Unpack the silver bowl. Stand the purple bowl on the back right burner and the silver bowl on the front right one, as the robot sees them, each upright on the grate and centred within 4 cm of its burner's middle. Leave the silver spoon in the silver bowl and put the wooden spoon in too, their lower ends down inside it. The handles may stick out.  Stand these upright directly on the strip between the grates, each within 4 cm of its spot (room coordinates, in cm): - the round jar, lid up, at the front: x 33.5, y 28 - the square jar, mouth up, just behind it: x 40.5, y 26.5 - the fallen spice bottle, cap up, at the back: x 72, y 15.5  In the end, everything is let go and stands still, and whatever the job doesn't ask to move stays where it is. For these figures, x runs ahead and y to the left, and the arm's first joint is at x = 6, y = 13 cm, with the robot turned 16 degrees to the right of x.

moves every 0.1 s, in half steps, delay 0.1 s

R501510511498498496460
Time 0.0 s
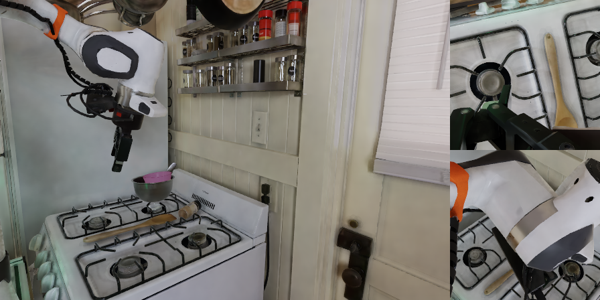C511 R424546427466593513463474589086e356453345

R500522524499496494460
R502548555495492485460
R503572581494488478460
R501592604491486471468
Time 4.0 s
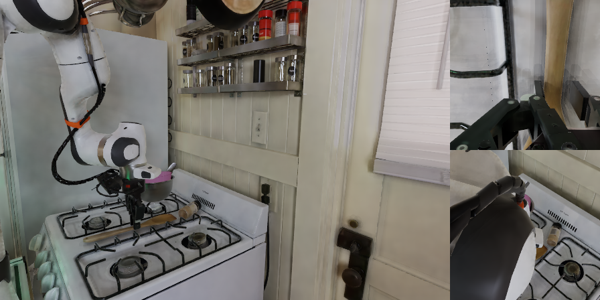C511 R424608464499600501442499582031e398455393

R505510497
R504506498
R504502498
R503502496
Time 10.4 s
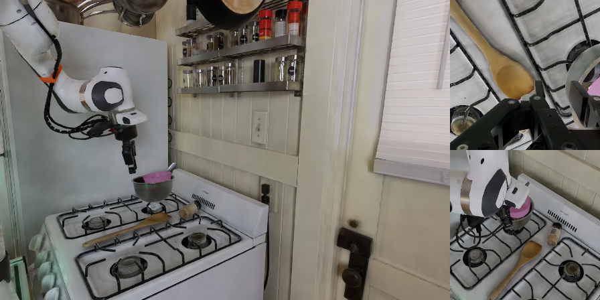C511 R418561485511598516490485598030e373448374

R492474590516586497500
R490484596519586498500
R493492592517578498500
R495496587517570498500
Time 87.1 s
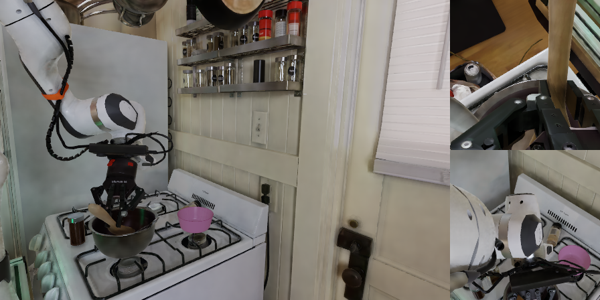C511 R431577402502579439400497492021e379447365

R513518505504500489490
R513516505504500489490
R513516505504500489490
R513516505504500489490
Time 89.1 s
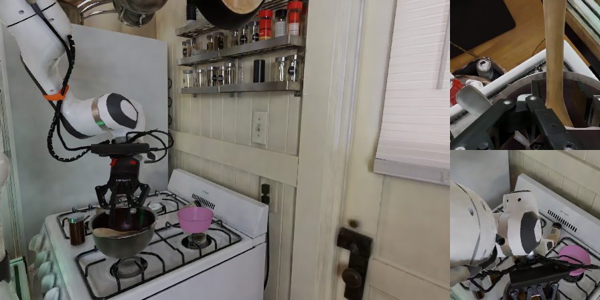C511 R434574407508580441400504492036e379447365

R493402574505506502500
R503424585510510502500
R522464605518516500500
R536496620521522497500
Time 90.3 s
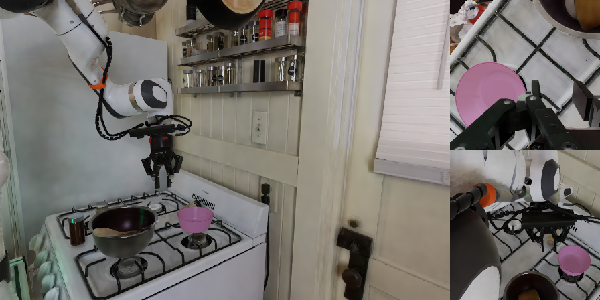C511 R452570457509595469403516521036e391451386

R557550666523524498500
R554552667523524498500
R548548655519520498500
R539544641517518498500
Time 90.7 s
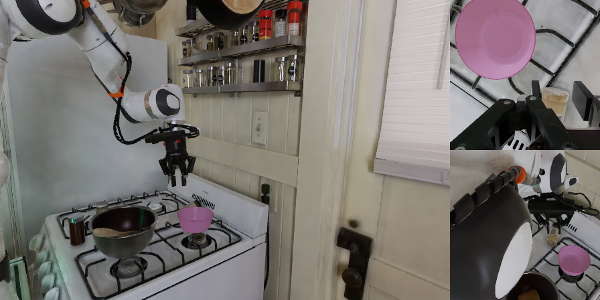C511 R461575478511597480407517533036e399457398

R525538612513514500500
R516530588510510502500
R505522557506506504500
R498514538504504505500
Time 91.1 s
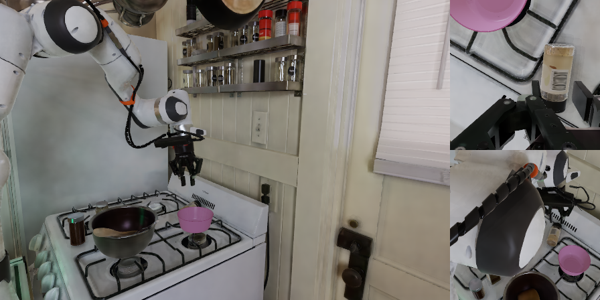C511 R467580493513598486410518540036e404464407

R492510526503502505500
R489508519503502505500
R487510515501502506500
R486510513501502506500
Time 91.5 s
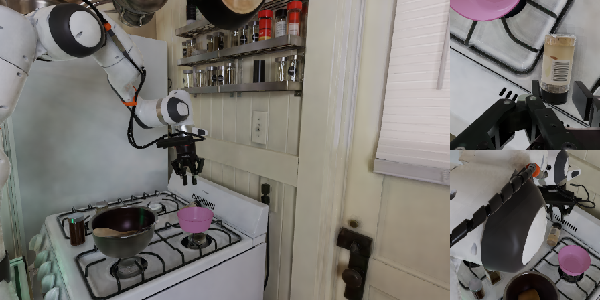C511 R468580495513598487410517541036e404465409

R488510512
R493508508
R495504503
hold
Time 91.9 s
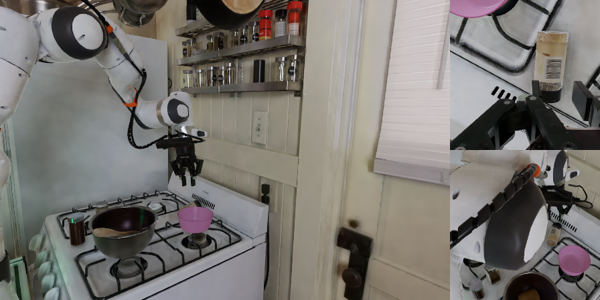C511 R466581497511599487410515542036e405466410

R500496496
R499496494
R499496494
R499498494
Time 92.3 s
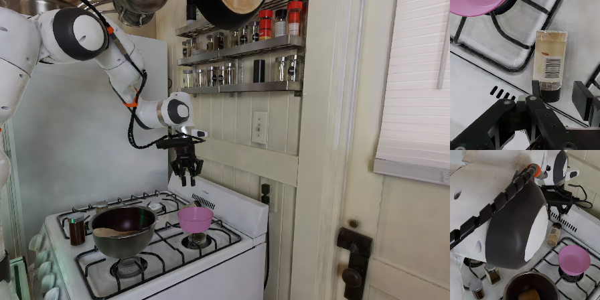C511 R466581497511599487410515542036e405467410

R500498496
R500498496
hold
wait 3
R497508499494500501522
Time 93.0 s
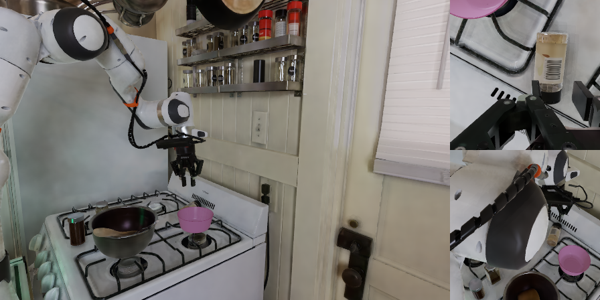C511 R466581496510599487410515542036e405467410

R497518499487502502522
R499542503474508501519
R501566511461512501509
R510590522454514497500
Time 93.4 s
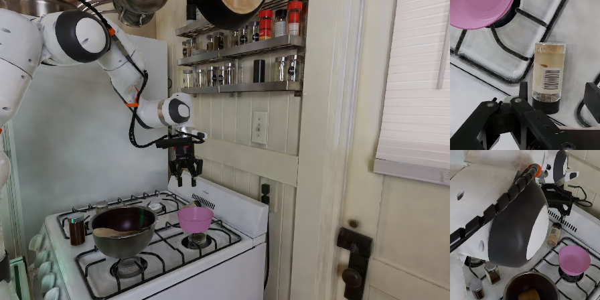C511 R464583493506597476411516542058e407471414

R521608530454514496500
R533608533464512490500
R544600532475508490500
R547578528486506489500
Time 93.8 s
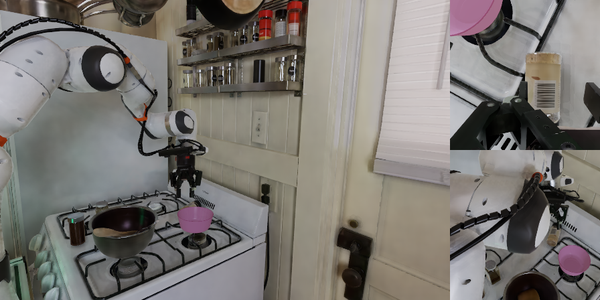C511 R464597495502591459412521543057e411485425

R543556526490504489500
R536538520494502487500
R530528517495502489500
R526522512497502488500
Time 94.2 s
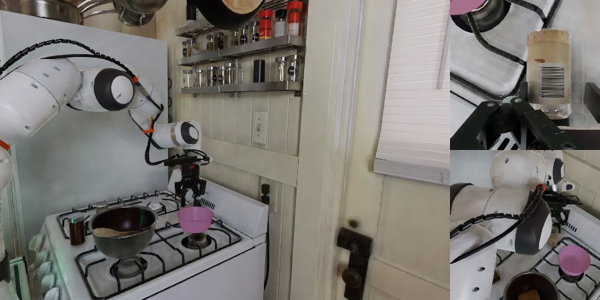C511 R467604498502590456413523543057e413495430

R524518508497502488500
R521514508497500490500
R518512505497500490500
R517510503496500491500
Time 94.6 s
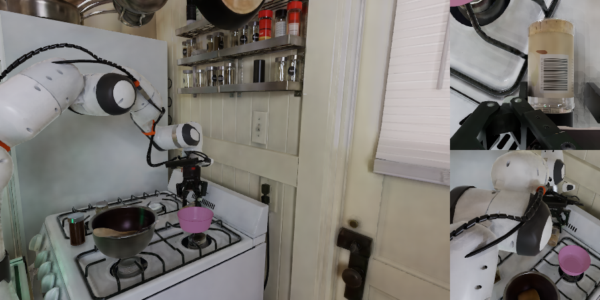C511 R468606499502590456413523544057e414498431

R517508503496500491500
R516508501496500491500
R514510502497500490500
R512510501496500491500
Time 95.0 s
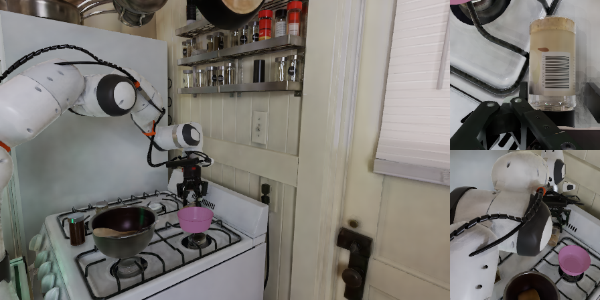C511 R469606498503590456413524543057e414498432

R508506503498500492500
R504504505
hold
hold
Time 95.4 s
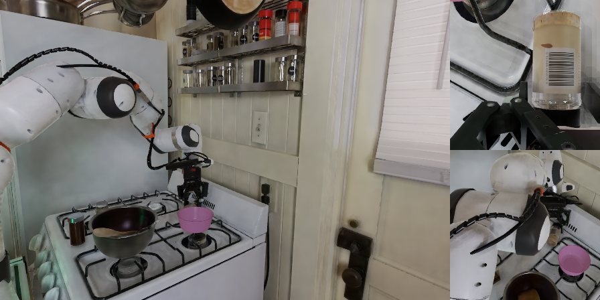C511 R470607499506589454414528543057e413500432

hold
hold
hold
hold
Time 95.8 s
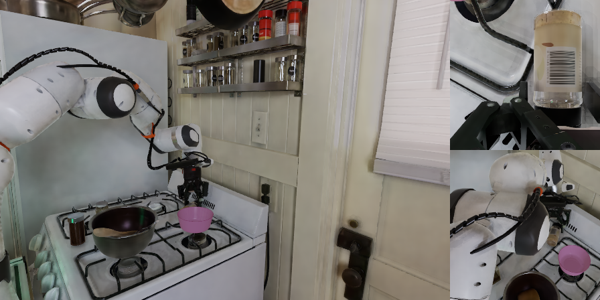C511 R470607499506589454414528543057e413500433

hold
R498500501501500502460
R498500501501500502460
R497500499501500502460
R497500499501500502460
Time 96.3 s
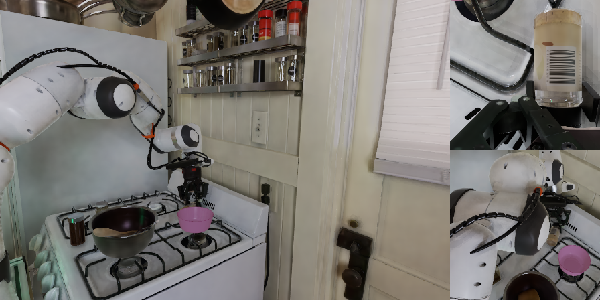C511 R470607499506589455414528543045e413500433

R497500499501500502460
R497500499501500502460
R495492498
R492486497
R486472494
R480456492
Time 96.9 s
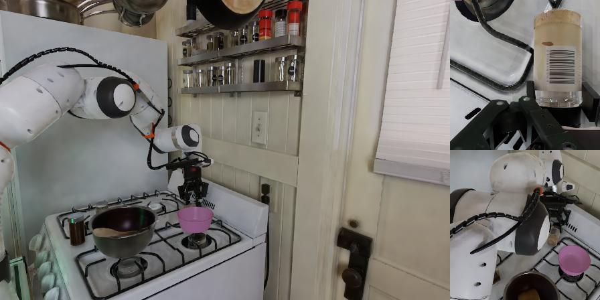C511 R470606499507589455414528543045e413498432

R471428485510500497490
R462404481515500495490
R459396475523502489490
R458394469527502487490
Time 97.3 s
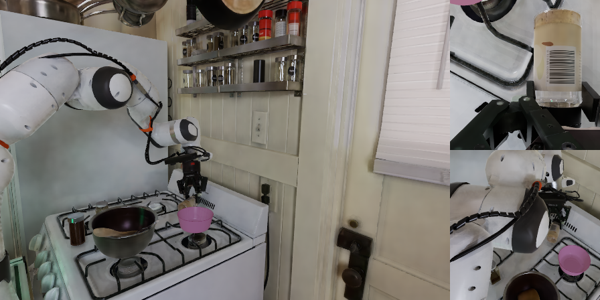C511 R469597500509592461415527545045e410490428

R462416463523502487490
R468438460517500490490
R474464464508500494490
R480484472
